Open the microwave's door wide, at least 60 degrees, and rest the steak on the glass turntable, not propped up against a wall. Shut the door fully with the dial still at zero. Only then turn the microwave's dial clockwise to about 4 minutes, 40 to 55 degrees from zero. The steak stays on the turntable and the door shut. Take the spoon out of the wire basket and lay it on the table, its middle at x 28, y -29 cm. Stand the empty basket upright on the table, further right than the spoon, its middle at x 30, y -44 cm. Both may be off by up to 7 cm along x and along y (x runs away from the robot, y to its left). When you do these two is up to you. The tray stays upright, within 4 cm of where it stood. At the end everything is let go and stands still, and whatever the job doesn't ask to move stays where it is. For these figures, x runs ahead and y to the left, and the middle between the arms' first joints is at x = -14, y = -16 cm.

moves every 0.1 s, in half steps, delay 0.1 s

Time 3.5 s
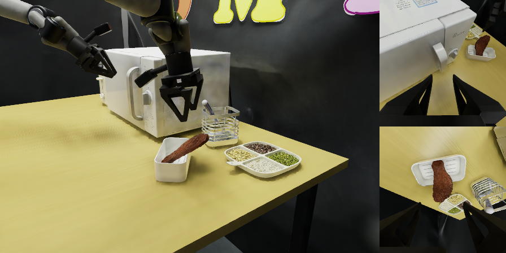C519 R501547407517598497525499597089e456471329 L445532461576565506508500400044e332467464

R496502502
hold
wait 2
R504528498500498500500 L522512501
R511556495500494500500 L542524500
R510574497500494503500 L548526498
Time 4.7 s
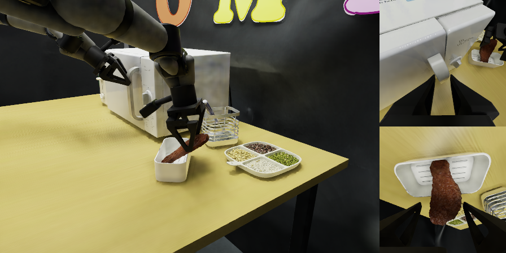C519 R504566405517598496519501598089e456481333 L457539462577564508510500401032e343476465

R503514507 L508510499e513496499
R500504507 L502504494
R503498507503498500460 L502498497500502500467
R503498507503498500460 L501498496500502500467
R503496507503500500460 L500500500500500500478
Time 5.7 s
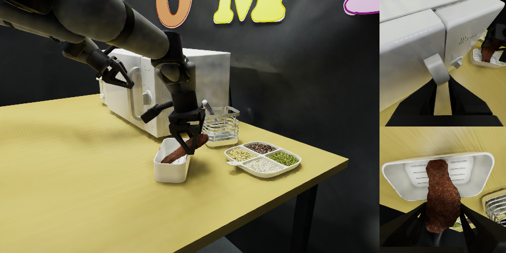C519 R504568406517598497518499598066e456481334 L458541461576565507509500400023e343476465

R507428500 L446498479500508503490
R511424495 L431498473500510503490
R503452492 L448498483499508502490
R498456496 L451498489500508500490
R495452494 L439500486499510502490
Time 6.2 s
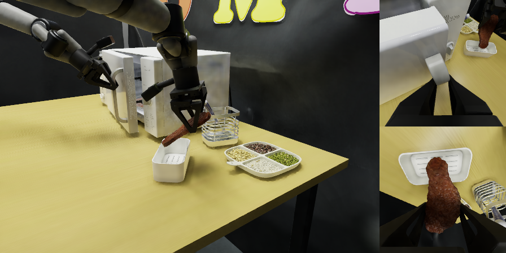C519 R505554407517598499518498598066e456475331 L446541456575566501502500400023e335470464

R495440497 L426498484500510503490
R499458494 L449498493
R496460495 L448498497500506500490
R493452493 L436500493500510500490
R492440494 L424498497500510503490
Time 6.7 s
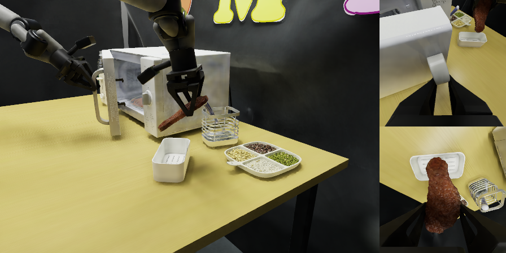C519 R503543407517599498517499598066e456470329 L430541453575566494492500400023e324461460

R498456496 L451498499
R501482496 L449498506500506503490
R500498493 L436498503500510500490
R499502492 L423498509500510503490
R497502493 L450498508
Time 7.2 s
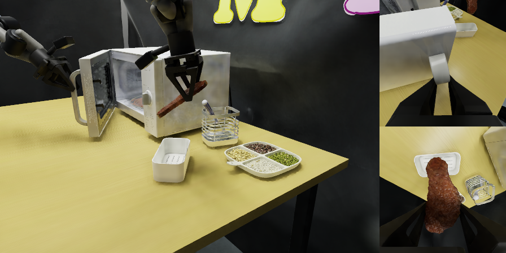C519 R503536408518598499517498598066e455466328 L414541452573567487482500402023e314452454

R499502494 L449498513502504501490
L436498513500508500490
Re498488506 L426498518499510502490
Re498488506 L453498513
R502496504 L453498518502504501490
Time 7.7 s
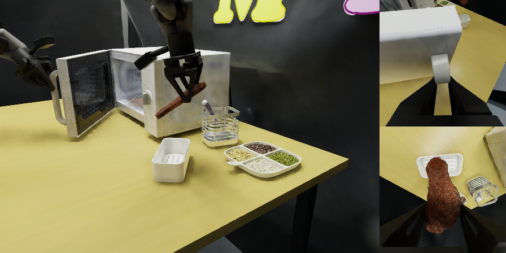C519 R503538406516599496518500598066e455466328 L401541455571568482476500403022e308444446

R501494506 L440500521500508500490
R502496504 L427498529500510503490
R502496504 L452500519e481492474
L453500525500504503490e484496478
L452492532501510498490
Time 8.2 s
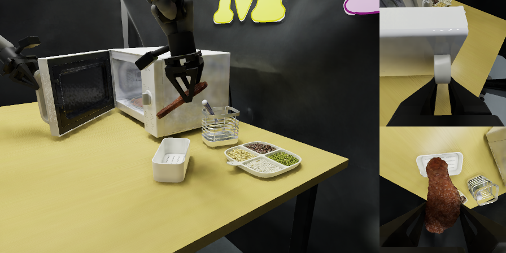C519 R503536407517598498518499598066e455465328 L387541459569569478469500405022e305440441

L437498536500512500490
L457498529
L455500532500504503490
L448496542502508501490
L433498553502508504490
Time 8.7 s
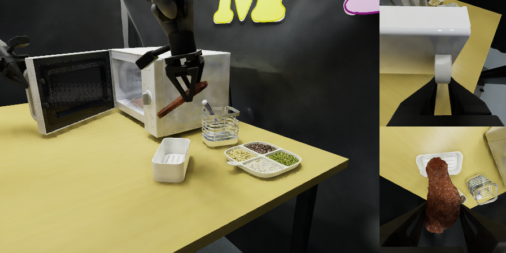C519 R503536406517598498518499598066e455465328 L375541466566569470459500409022e304440440

L455498539
L458498541500502503490
L451498551500506500490
L441498566500506503490
L464498543
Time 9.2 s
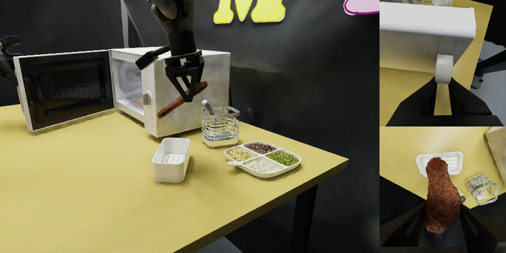C519 R503536406517598498518499598066e455465328 L365541475563570465452500412023e306441443

Re498490506 L469498544502502501490
Re498490506 L463498555502506501490
R500496503 L453498572503506502490
R497498505 L469498549
L477498550502502501490
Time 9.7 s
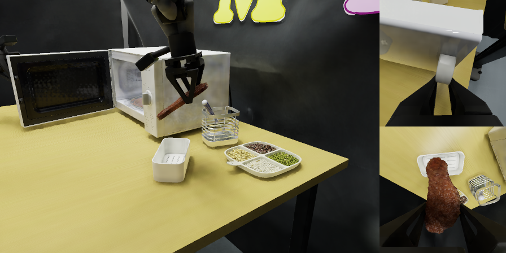C519 R503537406517599497519500598066e455464328 L354541487559571462446500416023e309446448

L472498559500506500490
L466498574502508501490
L482498549
L487500542500500500490
L485498548501504498490
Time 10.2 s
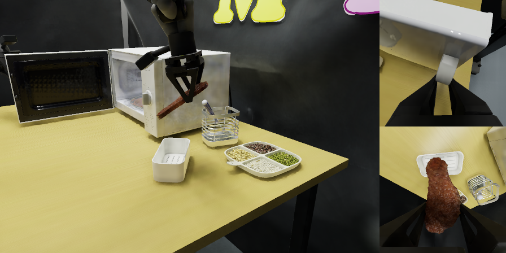C519 R503537406517598498519499598066e455464328 L348541498555572457439499420023e313452454

L492498539501500498522
L500500517500496500522
L502498511501496498519
hold
hold
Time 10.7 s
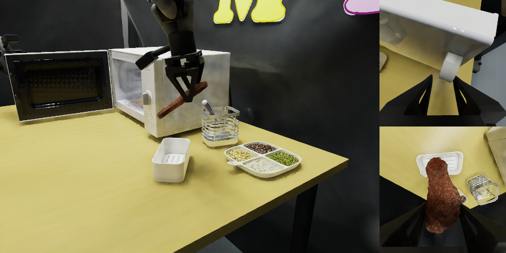C519 R503537406517598498519499598066e455464328 L346540503555572458439500421044e315456456

hold
hold
L495472507
L486442512
L482434514
L495432507
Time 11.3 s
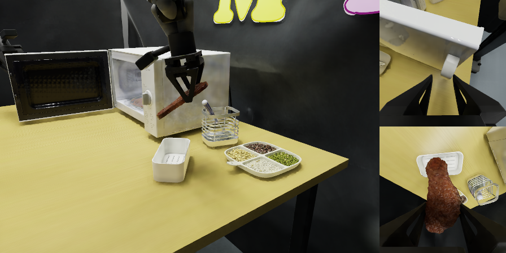C519 R503537406517598498519499598066e455464328 L344532506556572459440501420044e314453455

L506436495498500499500
L511438491
L502460497
L503468495498500499500
L506470492
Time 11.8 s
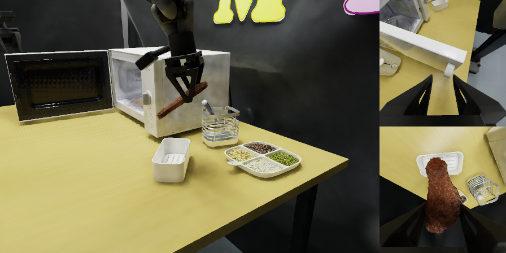C519 R503537406517598498519499598066e455464328 L346521506557571459441501420044e311446451

L506468492
L502470497
L502476497
L503482492
L502486494498502499500
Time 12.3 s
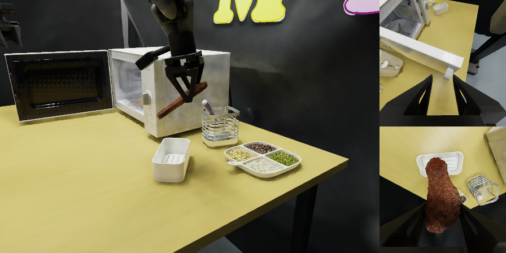C519 R503537406517598498519499598066e455464328 L347515505557571459441501419044e310443448

L501486496
L501486496
L501484496
L502486494
L502492494
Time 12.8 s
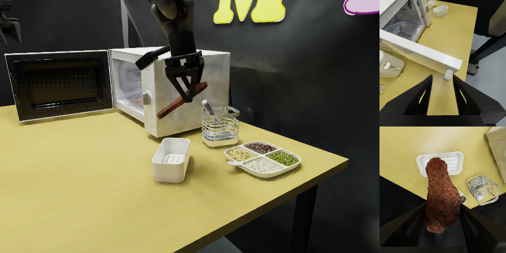C519 R503537406517598498519499598066e455464328 L347512505558570458441501419044e309442448

L501496496
L501498496
L501498496
L499498494
hold
hold
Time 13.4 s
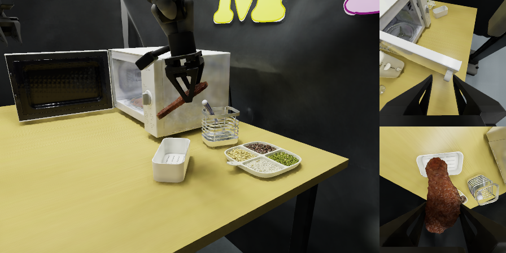C519 R503537406517598498519499598066e455464328 L348512504558570458441501420044e309442447

hold
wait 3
R480498510500502507490 L522498479498496496526
R460498521502504514490 L545496461496494492526
R447496526502504518490 L553494454497494490513
R466498513499502512490 L530494475499496494500
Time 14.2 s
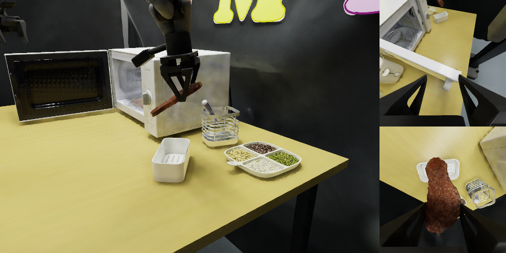C519 R497537410509600499521499598066e455464329 L355511497561566457442501419069e307439443

R469498512500502510490 L530494475499494494500
R461498516501504516490 L542494466497492493500
R449498523502502518490 L553494450496494492500
R467498516502502511490 L533496474499496494500
R465500514501502513490 L530498475497494493500
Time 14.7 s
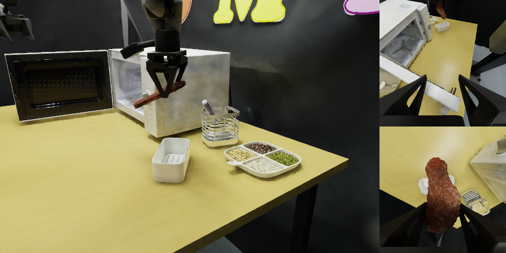C519 R489536414500600501523499597066e455464331 L365509489566561457444501417069e304436439

R458500517501504516490e499494512 L542502466497492490500
R448498524502504518490e498494513 L555502451495494489500
R468498517502502511490 L531500473498494496500
R472498515502502511490 L530504475499494494500
R460498518502504514490 L540510467497492490500
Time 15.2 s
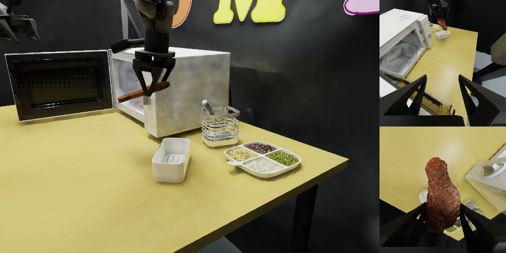C519 R479536419487599503526500597066e455465333 L375509480572556459449503414069e302435436

R451498524503504517490 L553514450493494490500
R464498516503500512490 L535510471496496495500
R465500514501502513490 L534512473497494493500
R459500520501504516490e498498513 L543520467497492490500
R448500524503502520490e498500516 L553526450494494488500
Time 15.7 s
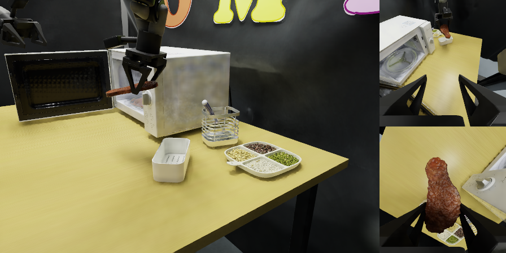C519 R468536424474596506530502596066e455466335 L386512470578548460453502412069e302435436

R466500517502500511490 L535516471496496492500
R472500515503502510490 L533522472496496492500
R462502519502504514490 L542528466495492489500
R450504526503504520490 L552536448491494489500
R461504516502502514490 L533522467495496494500
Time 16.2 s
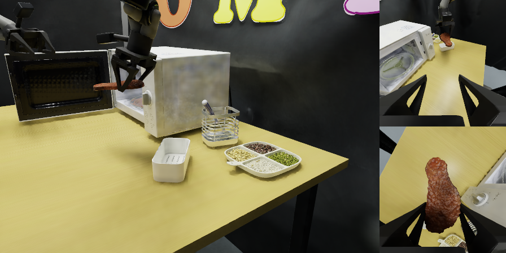C519 R460536428465593509531503595066e455466337 L395517462583541462458502410069e304439439

R466502517503502512490 L533522472496496492500
R459500523504504515490 L539530466495492489500
R451498527506502516490 L547536452491494489500
R462500519503500512490 L533524464493496493500
R474500516503502510490 L527518475496496492500
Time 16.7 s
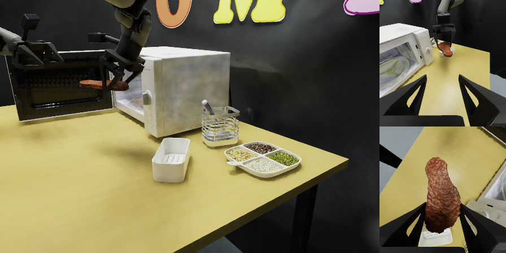C519 R449537433453588511532505594066e455470340 L405524452587533464461501408069e308445447

R477498515503504510490 L525518479497496493500
R475498514503502510490 L522522476496496495500
R478498514503500510490 L517518483495496497500
R483498510503502507490 L513514485495496497500
R487498508 L513512489
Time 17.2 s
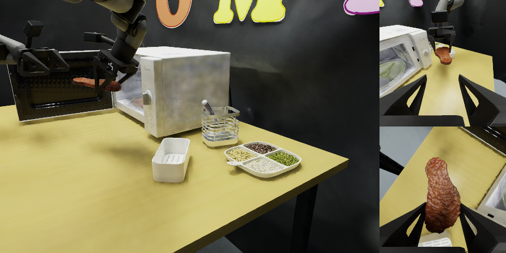C519 R444537436448584514534506594066e455472341 L410527448590528465464500407069e312450451

R489498505502502504490 L509512491
R489500505 L507510493500498497500
R489500505501500506490 L506510495
R491500506 L507510493497498498500
R489500505 L506510495
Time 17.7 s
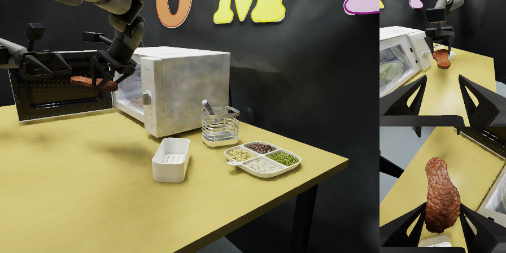C519 R442537437446583514534506594066e455473341 L413528445590526465464500407069e313453453

R495498504502500504490 L504508498
L500508503
L499506504
L498506503
L499506504
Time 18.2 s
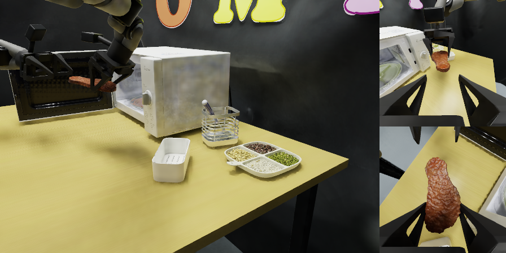C519 R441537437445582515534506594066e455474342 L414528445590525465464500407069e314454454

L499506504
L498506503
L499504502
hold
hold
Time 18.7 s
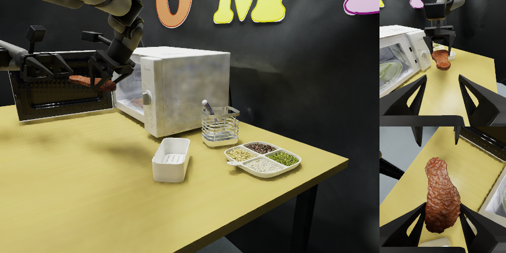C519 R441537437445582515534506594066e455474342 L413529445591525466465500406069e314455454

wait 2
L527506487495498487493
L553510474490498473493
L545512471491502479500
L534504480495502489500
L533500492497500493500
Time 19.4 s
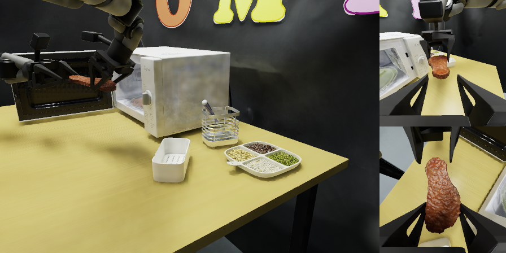C519 R441537437445582515534506594066e455474342 L421532441593512466466499406062e321465459

L536498491
L531500488
L518500496
L509498501
L502498504503500500460
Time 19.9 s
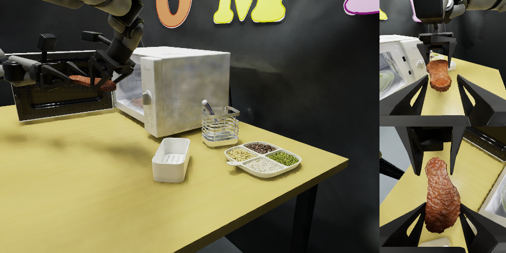C519 R441537437445582515534506594065e455474342 L426531439593508465465499406062e323468461

L502498504503500500460
L503498500502502501460
L501498498500502500460
L501502498500502500460
L501500498500502500460
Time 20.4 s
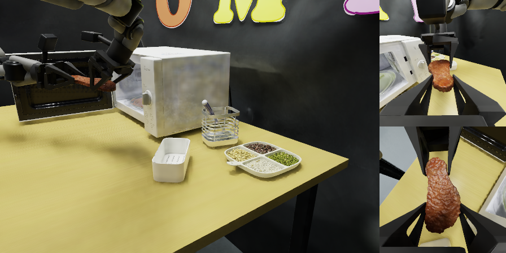C519 R441537437444582515534506594065e455474342 L427531440594509466466500406042e323468461

R500500500498500499525
R500502500498500499525
R500502500500500500522
R498502499500500500505
hold
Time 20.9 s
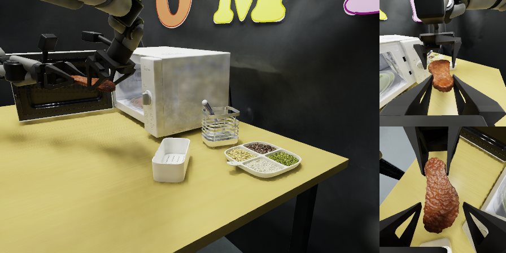C519 R441537437444582515534506594089e455474341 L427531439593509465465500406042e323468461

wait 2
R512474494498504499500
R523446489500508497500
R525432489500508497500
R544460483499520492500 L496506512500494500490
R550488474497530490500 L491512523502490501490
